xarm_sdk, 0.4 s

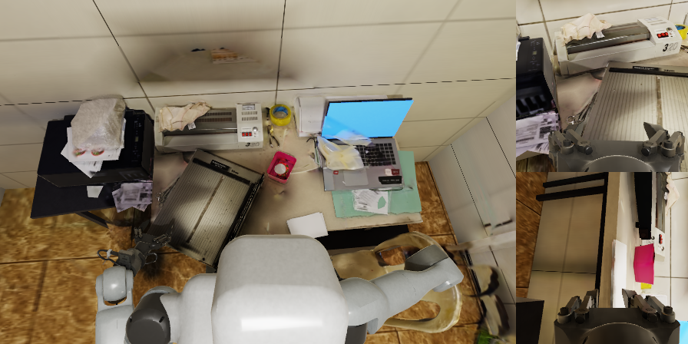R 242 -260 8, 89 34 -31, 29 12 95, 37. L 298 346 169, 80 -17 -58, -23 -97 -3, 89. Camera 41 -11 1234, 40 -1 -92, -1 -100 1
right.set_servo_cartesian([242.1, -260.0, 8.2, 108.3, 0.2, 111.2])
right.set_gripper_position(352)
left.set_servo_cartesian([298.1, 346.4, 169.1, -177.3, -54.6, -15.5])
left.set_gripper_position(850)

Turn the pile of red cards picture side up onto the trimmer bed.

right.set_servo_cartesian([270.9, -247.6, 6.4, 107.7, 0.1, 111.3])
right.set_gripper_position(348)
